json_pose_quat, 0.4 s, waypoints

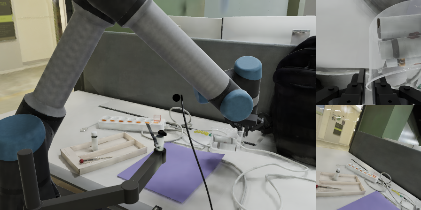R 610 -335 135, 45 12 -89, -17 99 4, 8. Camera -352 -606 566, 79 51 -33, 54 -84 0
{"arm": {"position": [0.610, -0.335, 0.135], "rotation": [0.236, -0.075, 0.968, 0.041], "gripper": 0.008}}

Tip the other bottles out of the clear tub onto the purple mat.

{"arm": {"position": [0.604, -0.164, 0.140], "rotation": [0.064, -0.191, 0.979, 0.022], "gripper": 0.000}}
